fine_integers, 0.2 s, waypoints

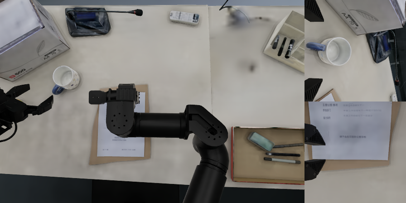R 453 -56 77, 14 1 -99, 99 1 14, 30. L 466 302 153, 64 -29 -72, -41 -91 0, 108. Camera 295 -196 977, 15 6 -99, 1 -100 -6
45321,-5587,7731,21428,21566,1589,3032,46565,30156,15281,27117,-5819,11025,10780

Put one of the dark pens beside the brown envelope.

43443,-12148,9215,21389,21707,1513,3131,46555,30143,15268,27120,-5820,11027,10780
